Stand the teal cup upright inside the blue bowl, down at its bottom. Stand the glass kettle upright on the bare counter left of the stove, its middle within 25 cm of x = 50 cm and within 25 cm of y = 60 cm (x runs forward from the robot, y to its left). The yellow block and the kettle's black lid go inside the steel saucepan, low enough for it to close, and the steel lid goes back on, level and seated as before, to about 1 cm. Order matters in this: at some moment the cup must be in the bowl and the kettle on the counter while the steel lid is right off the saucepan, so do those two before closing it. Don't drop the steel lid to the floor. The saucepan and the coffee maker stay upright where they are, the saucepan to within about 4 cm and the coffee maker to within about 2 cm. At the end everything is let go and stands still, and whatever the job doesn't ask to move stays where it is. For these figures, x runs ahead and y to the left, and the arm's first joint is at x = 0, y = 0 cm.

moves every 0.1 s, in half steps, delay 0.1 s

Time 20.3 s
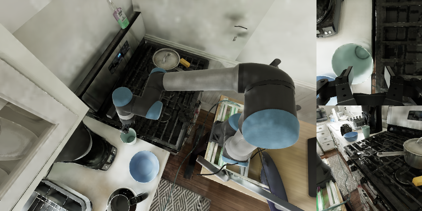C565 R462700313495599489539512591050

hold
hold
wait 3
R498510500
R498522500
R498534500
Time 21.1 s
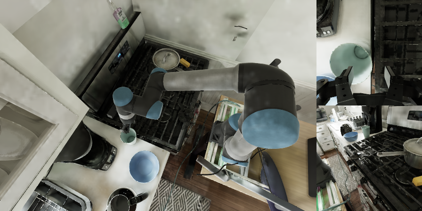C565 R463701313495599489539512591050

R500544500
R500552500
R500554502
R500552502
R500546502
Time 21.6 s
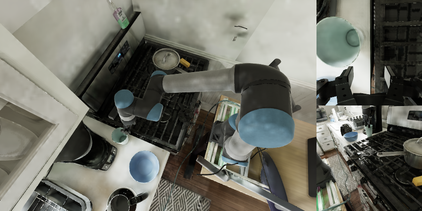C565 R462707314495599489539512591050

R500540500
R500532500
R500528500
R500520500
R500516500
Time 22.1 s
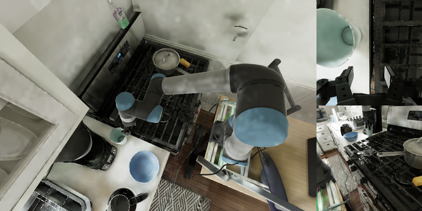C565 R462711314495599489539512591050

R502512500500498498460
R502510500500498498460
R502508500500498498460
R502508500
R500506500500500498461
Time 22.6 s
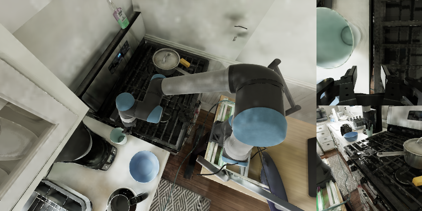C565 R462712314495599489539512591032

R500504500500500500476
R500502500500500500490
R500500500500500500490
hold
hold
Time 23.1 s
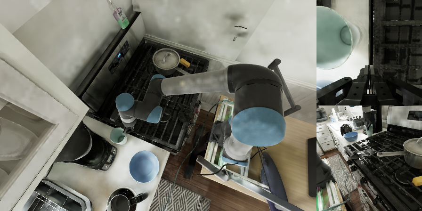C565 R463713314495599489538512592001

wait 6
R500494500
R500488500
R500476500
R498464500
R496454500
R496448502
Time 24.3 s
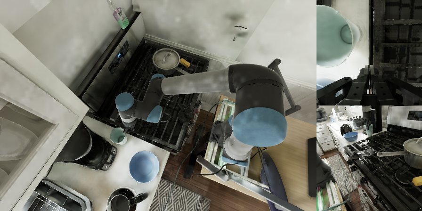C565 R463711314496599489539512591001

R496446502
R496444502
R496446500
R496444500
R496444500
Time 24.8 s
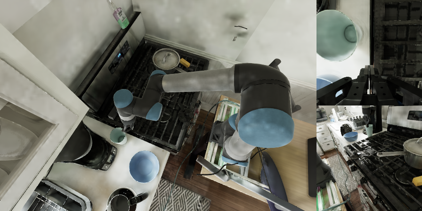C565 R463705314496599489539512592001

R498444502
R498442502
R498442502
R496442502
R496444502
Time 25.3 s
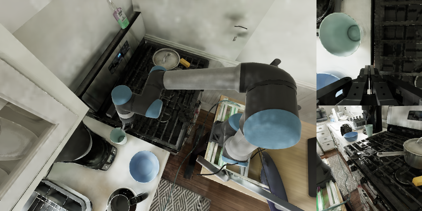C565 R463697313496599489539512592001

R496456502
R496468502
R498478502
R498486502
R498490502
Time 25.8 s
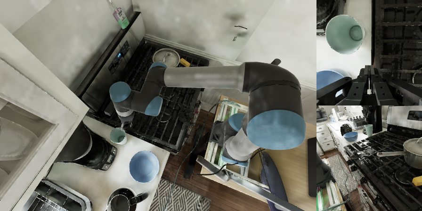C565 R463692314496599489539512592001

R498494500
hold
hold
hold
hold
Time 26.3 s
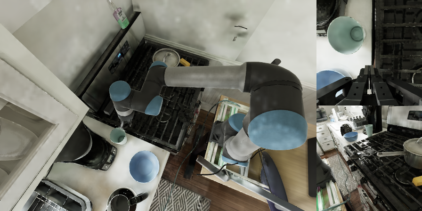C565 R462691314495599489538512592001

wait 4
R502504500
R502504500500500500540
R502504500500500500540
R502504500500500500540
R500502500500500500540
R500500500500500500538
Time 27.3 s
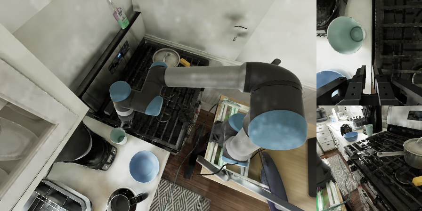C565 R462691314495599489539512592026

R500500500500500500523
R500500500500500500510
R500500500500500500509
hold
hold
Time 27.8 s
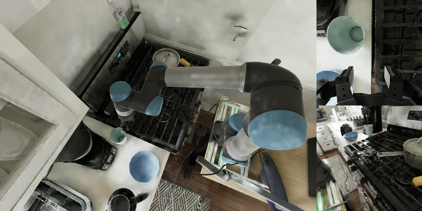C565 R463691314495599489539512592050

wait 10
R498500500500502500500
R496502498500508500500
R494504497500518498500
R491510493500530498500
R487514491500540498500
R483518488502552498500
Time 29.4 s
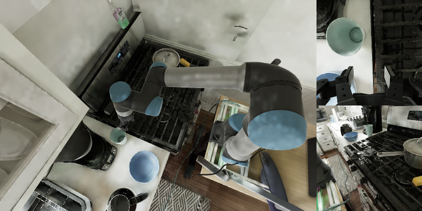C565 R462692313495599490546512588050

R480522484502560498500
R478524482502568498500
R476526479502574498500
R476528479502578498500
R476530478500580500500
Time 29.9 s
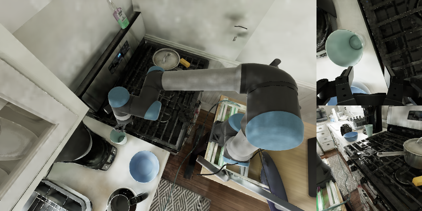C565 R458694311492599493573511567050

R478530478500580500500
R478528478500578502500
R480526478500572502500
R482524480500566502500
R484522482498558502500
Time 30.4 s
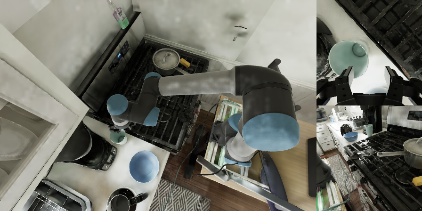C565 R455698308489599496592511536050

R487520485498548502500
R491516489498534502500
R495512493500522500500
R498508496500512500500
R500506498500506500500
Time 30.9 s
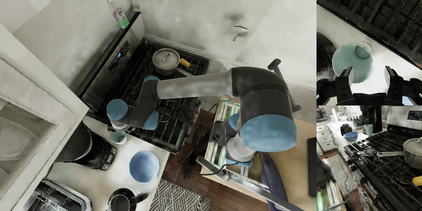C565 R453700306488599498598513513050

R500504498
R500504498
R500504498
hold
hold
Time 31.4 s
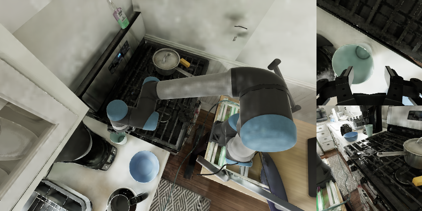C565 R453700306487599498598513512050

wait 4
R500510500
R502522500
R502534500
R502542498
R502546498
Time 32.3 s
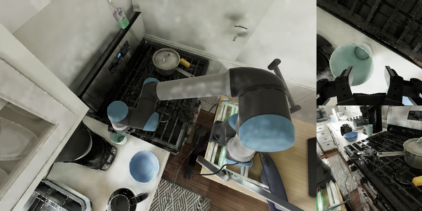C565 R454703306488599498598512512050

R502548498
R500550498
R500544500
R500538500
R500530500
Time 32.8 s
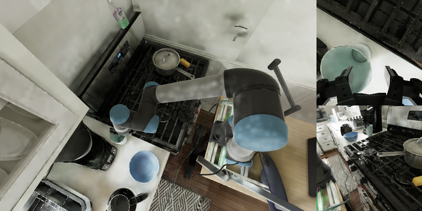C565 R454710306488599498598512512050

R500522500
R500514500
R500508500
R500504500500500500460
R500502500500500500460
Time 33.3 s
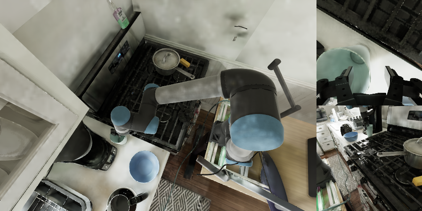C565 R454713306488599498598512512050

R500502500500500500460
hold
R500500500500500500461
R500500500500500500476
R500500500500500500490
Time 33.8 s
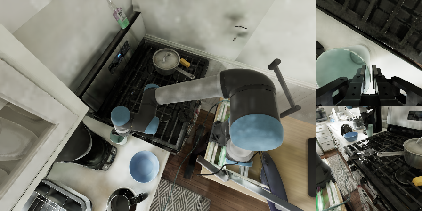C565 R454713306488599498598512512010

R500498500500500500490
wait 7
R500494500
R500488500
R500478500
R498466500
